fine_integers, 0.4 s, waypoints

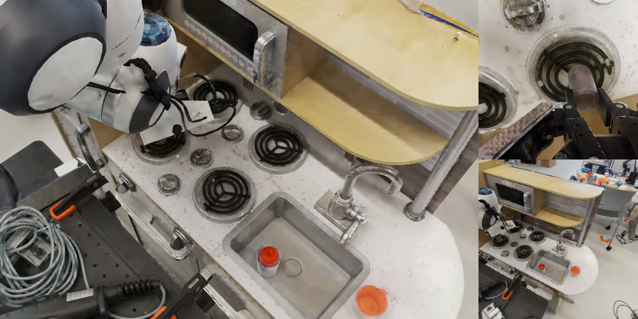R 538 236 85, 6 23 -97, -96 28 0, 28. Camera 238 -348 898, 37 41 -83, 74 -67 0
53839,23649,8542,-17690,23486,2185,2754

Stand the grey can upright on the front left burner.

54680,24987,7385,-17998,23098,2334,12
